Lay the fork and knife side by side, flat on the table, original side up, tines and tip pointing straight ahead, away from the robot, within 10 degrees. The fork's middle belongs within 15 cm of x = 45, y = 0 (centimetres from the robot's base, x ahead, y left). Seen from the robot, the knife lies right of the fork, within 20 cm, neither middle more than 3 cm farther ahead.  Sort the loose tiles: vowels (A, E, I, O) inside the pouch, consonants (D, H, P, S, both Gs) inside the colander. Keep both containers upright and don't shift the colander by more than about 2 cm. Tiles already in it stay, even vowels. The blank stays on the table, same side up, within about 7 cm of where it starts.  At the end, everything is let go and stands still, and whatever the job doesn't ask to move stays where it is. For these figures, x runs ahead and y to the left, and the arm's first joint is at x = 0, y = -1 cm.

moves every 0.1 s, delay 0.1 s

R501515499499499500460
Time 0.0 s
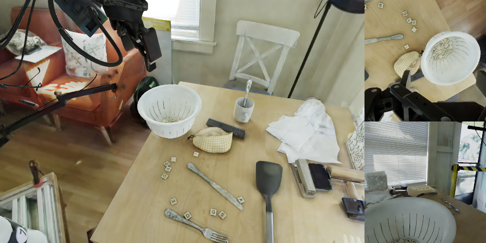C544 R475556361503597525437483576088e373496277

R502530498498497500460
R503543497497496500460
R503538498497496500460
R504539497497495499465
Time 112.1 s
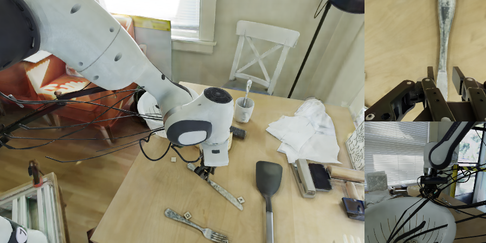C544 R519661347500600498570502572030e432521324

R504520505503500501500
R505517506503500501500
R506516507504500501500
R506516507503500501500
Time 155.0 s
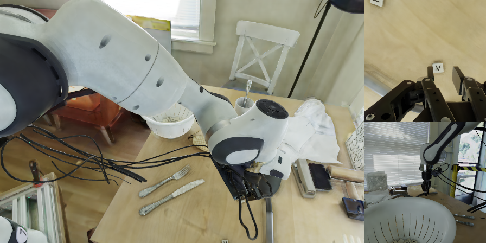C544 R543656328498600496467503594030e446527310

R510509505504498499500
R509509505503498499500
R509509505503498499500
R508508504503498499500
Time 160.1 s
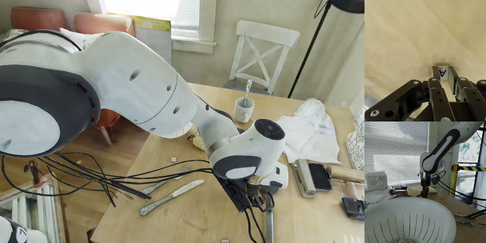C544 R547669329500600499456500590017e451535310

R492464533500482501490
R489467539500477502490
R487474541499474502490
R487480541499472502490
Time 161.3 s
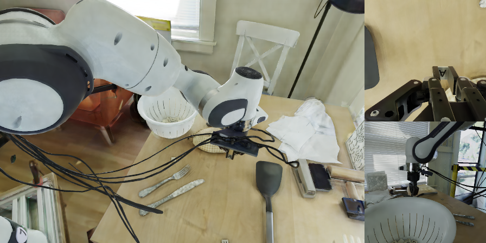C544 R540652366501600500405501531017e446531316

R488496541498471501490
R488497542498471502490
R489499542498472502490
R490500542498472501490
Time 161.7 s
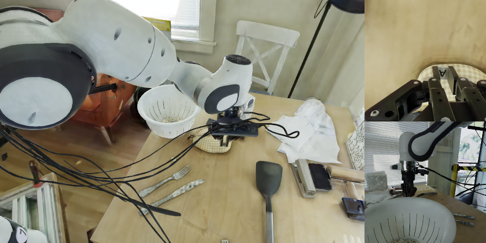C544 R536650379501600500400501503017e446533319

R490503542499472501490
R490504541499473501490
R494505530499480501490
R495508526498482501490
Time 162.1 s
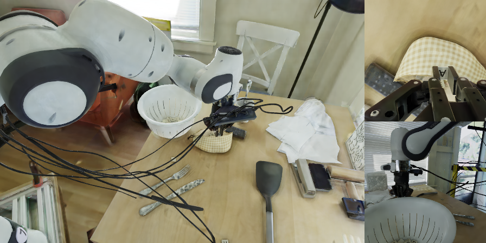C544 R533650389501600500402501479017e446535322

R496510523498484501490
R496511522498485502490
R496513519498490502490
R497514515499494501490
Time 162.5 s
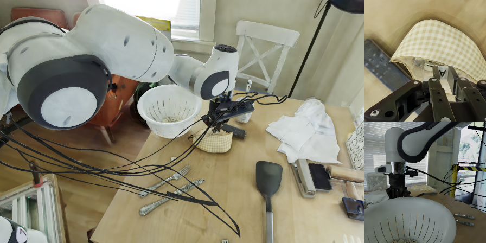C544 R532652396501600500407501464017e447539325

R498514511499496501490
R498513509
R499511509
R499509509
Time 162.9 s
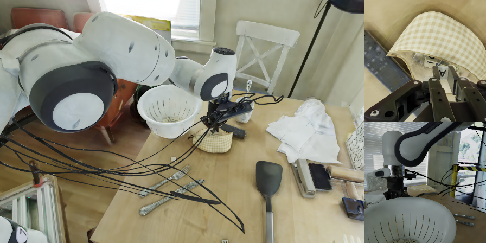C544 R531656398500600500408500461017e447542326

R499508508
R500509507
R500507506
R500506506
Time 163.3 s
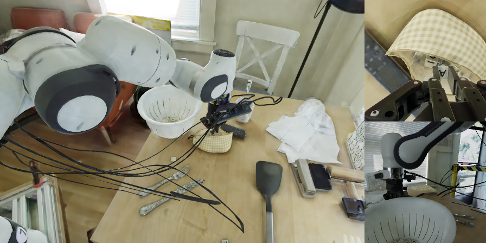C544 R531658399500600500408500461017e448543327

R500504506
R500503506
R500503506
R499503506
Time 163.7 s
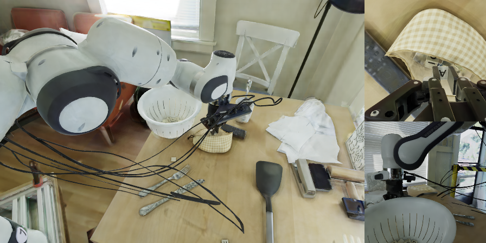C544 R531658399500600500408500461017e448544327

R499503505499499500514
R500502502499500500514
R501501500499500500514
R501500497499500500505
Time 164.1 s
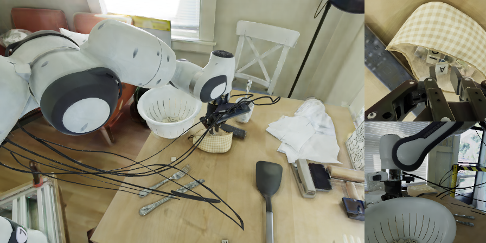C544 R531659401500600500408500460031e448545328

R501499496
R500499497
R499499498
hold
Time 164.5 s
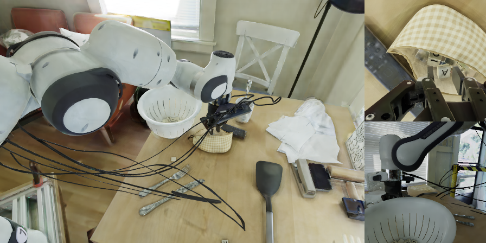C544 R531659400501600499408500460030e448546328

R498499500
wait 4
R499494497
R499488495
R499482482500502500500
R499478468
R497479464500503501500
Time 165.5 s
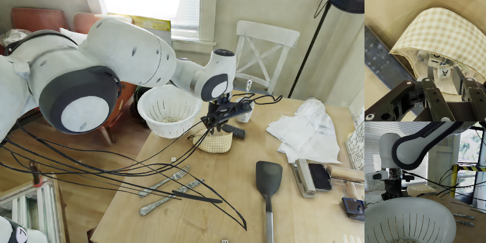C544 R533656398501600498408501460030e448543327

R495483457501504501500
R493488453501505501500
R491492451502505501500
R490494462503504501500
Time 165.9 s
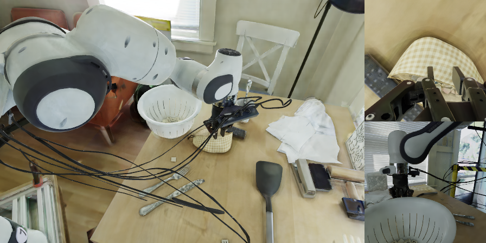C544 R534653386501600496407499464030e447537323

R490496461503504500500
R491496460503505500500
R491497455503505500500
R492496463503505500500
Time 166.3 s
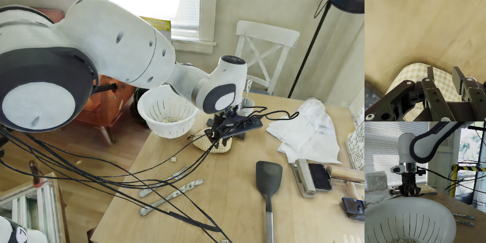C544 R533653374500600496405499468030e446531317

R492496462503505500500
R492496461503505499500
R492497457503505499500
R491497465503504499500
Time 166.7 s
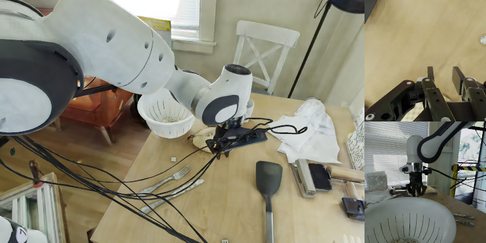C544 R533653362500600496404498473030e445527312

R491498464503504499500
R491498463503505499500
R491499458503505499500
R491499466503504499500
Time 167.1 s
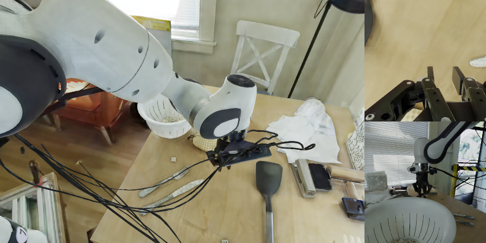C544 R533653348499600496403499478030e443523307

R491499464503504499500
R490500463503505499500
R490501459503505499500
R491500467503504499500
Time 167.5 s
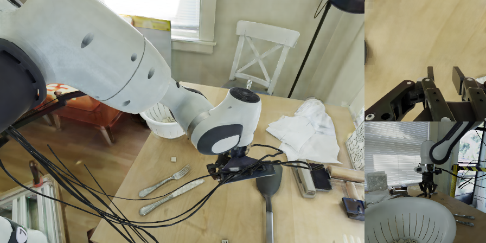C544 R532654337499600496402498482030e442521303

R491500466503504499500
R491500465503505499500
R491501460503505498500
R492500468503504498500
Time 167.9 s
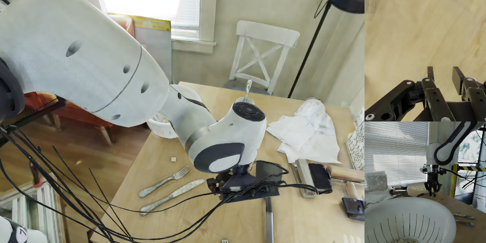C544 R531656325498600496401498486030e442519299

R492500466503504498500
R492500465503505498500
R492500464503505498500
R493500468503504498500
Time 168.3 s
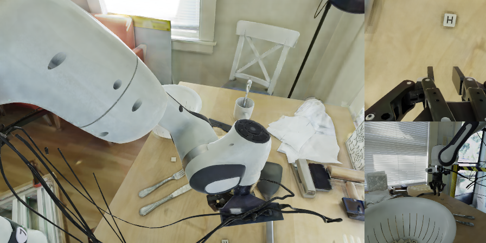C544 R530657311498600496400498491030e441518295

R493500473503504498500
R494499479503503498500
R494499484503503498500
R494498487503502498500
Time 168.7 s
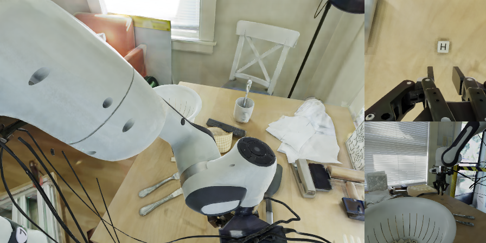C544 R529658303498600497400498494030e441517292

R495498490502502498500
R495498492502501498500
R496498493502501498500
R496498494502501498500
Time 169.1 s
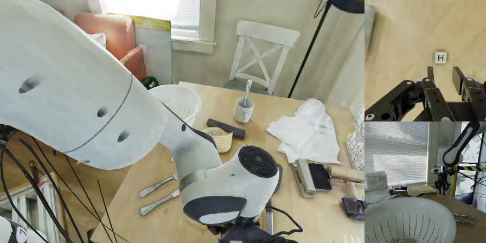C544 R529659299498600497400498496030e441517291

R496498493502502498500
R496497494502501498500
R496497497503501498500
R496497500503501498500
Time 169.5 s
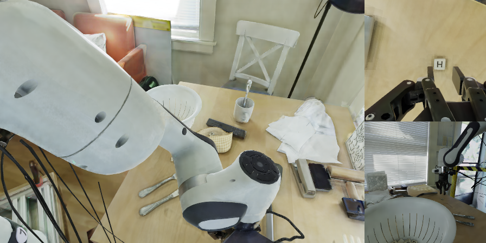C544 R528659296498600497400498497030e441517290

R496497502503501498500
R497497503502500498500
R497496504502500498500
R497496504502500498500
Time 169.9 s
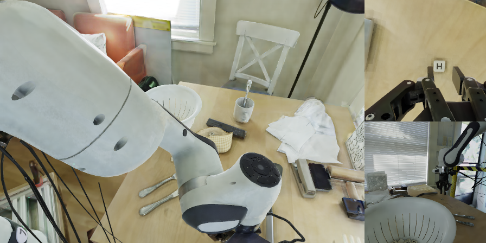C544 R528659295498600497400498497030e441517290

R496497504
R497497503
R498499502
hold
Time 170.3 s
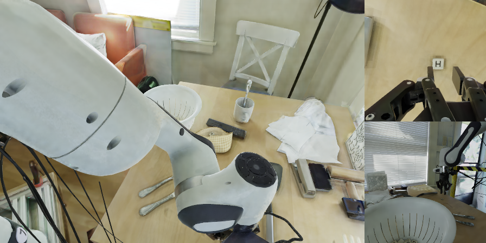C544 R527658296500600498400500497030e440516289

hold
hold
hold
hold
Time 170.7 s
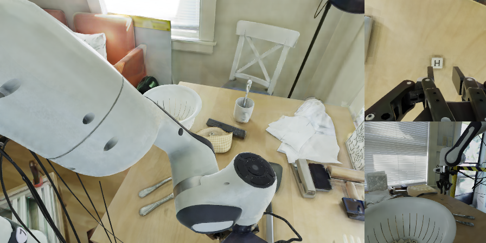C544 R527658296500600499400500497030e440516289

R501509501
R501516501
R502522501
R502525501
R503522500
R504520500
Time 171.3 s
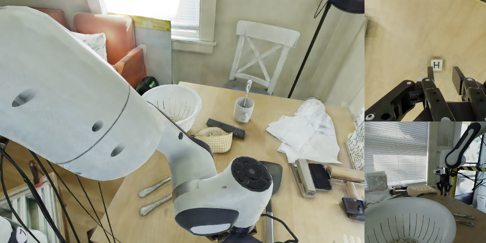C544 R526662297500600499400500497030e441517289

R505517500
R506516500
R506515500
R507515499
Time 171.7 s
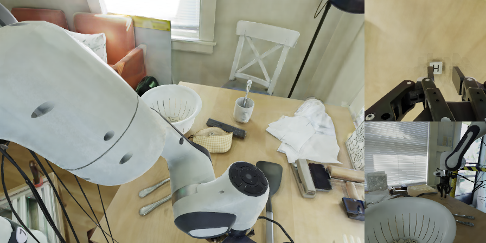C544 R526665297500600499400500497030e443519289

R507514499
R507512499
R507510499
R508508499
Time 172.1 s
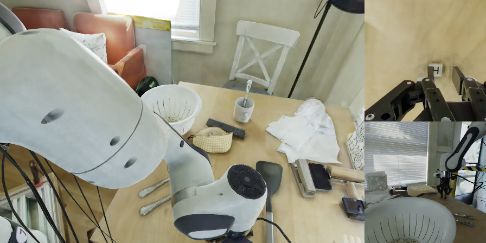C544 R526667297500600500400500497030e444520289

R508507499
R507506499
R505505499
R502503499
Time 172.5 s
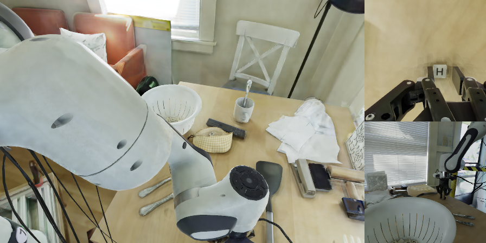C544 R527668297500600500400500497030e445521289

hold
hold
R499498498
R499498499
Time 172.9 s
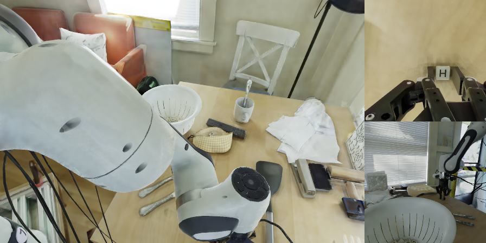C544 R528669297500600500400500497030e446522289

R498498499
R498498500
R498498500
R498498500
R498498500
R498498500
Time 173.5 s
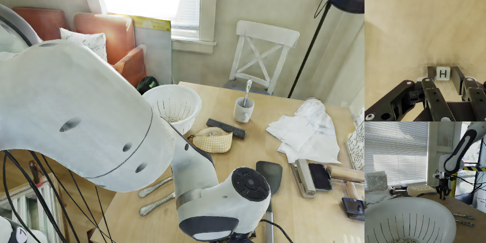C544 R528669297500600499400500497030e446522289

R498498499
R498498499
R498498499
R498498500
R498498500
R498499500
R498499500
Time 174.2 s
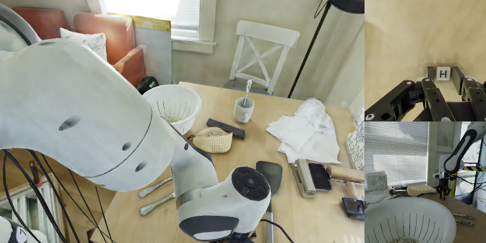C544 R528669296500600499400500497030e446522290

R498500500
hold
hold
hold
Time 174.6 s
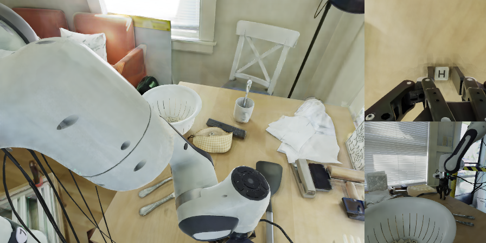C544 R528669296500600499400500498030e445522290

R500500501500500500470
R500500501500500500470
R500500501500500500474
R500500500500500500483
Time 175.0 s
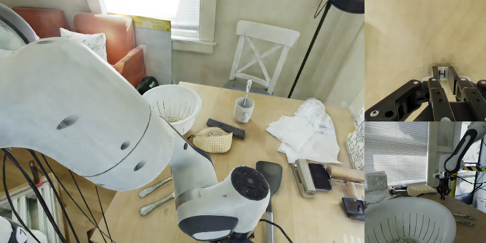C544 R527669296500600499400500498017e445521290

R500500500500500500484
R500500500500500500484
R500494502
R499489503
R492474520
R485461535
R481459545
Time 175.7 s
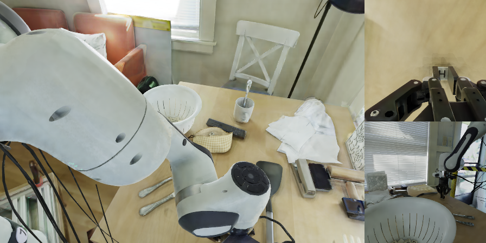C544 R527666299500600499400500498017e443520291

R478463547
R478469544
R483480530
R484484529
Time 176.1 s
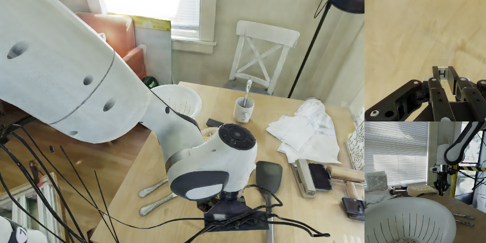C544 R522655313500600498400500497017e436513295

R485485530
R484483536
R487486530
R487484532
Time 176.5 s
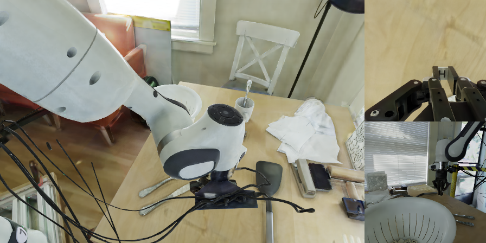C544 R517649324500600498400500498017e431510298

R486484533
R485482537
R488485530
R487485531
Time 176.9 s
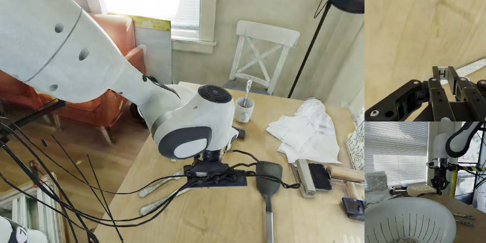C544 R514645333500600498400500498017e427508300

R487484533
R485483537
R488485532
R488484534
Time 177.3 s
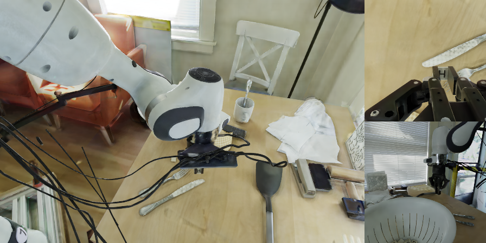C544 R509640344500600498400500498017e423506302

R488484536
R488482540
R492485534
R492484536
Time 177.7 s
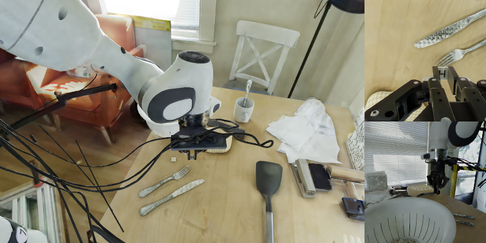C544 R505636353500600498400500498017e420505303

R492484537
R491483542
R493487535
R493486536
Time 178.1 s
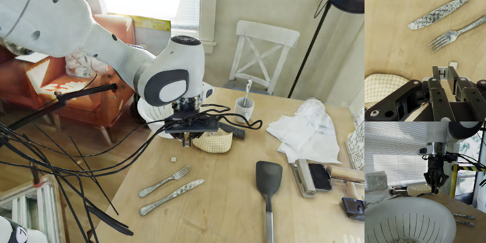C544 R501631363500600498400500498017e418504305

R492486538
R491484543
R494488536
R493492539
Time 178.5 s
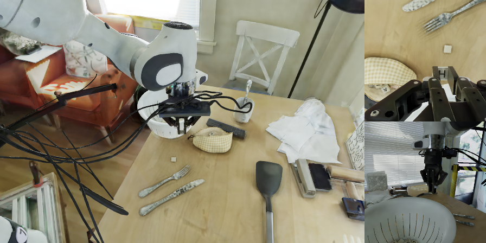C544 R497627373500600498400500498017e417504307

R493497541
R491500547
R494503541
R495512543
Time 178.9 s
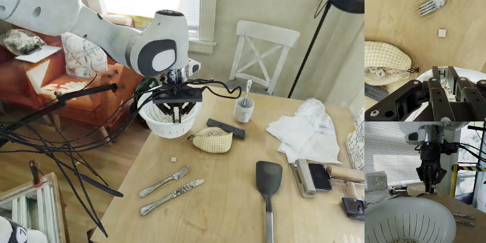C544 R492624385501600498400501498017e416505310

R497520544
R497525544
R497534544
R499540543
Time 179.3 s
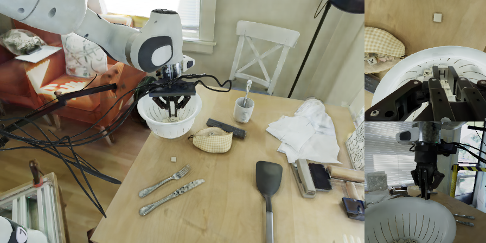C544 R489627393501600497400501498017e418507314

R500545543
R503539536
R505540533
R506539530
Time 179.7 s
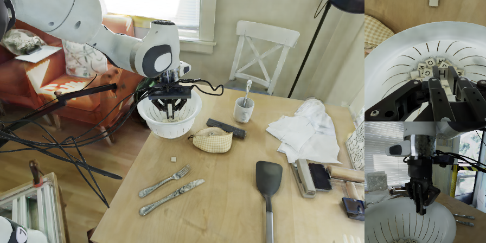C544 R486637401500600496400500497017e423512321

R506537528503500500490
R506535526
R507528522
R507525519
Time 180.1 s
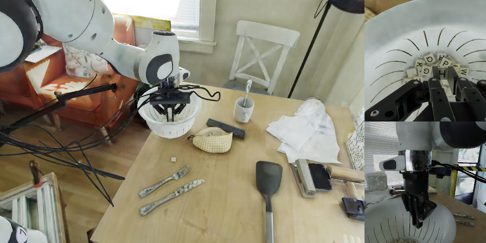C544 R485645405499600497400499497017e426517325

R508522516
R508521514
R508520513
R508519513
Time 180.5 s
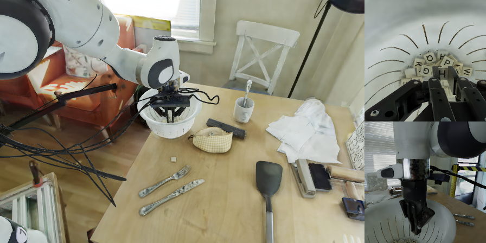C544 R485650407499600497400499497017e428520327

R508517513
R508517512
R508517512
R508515511
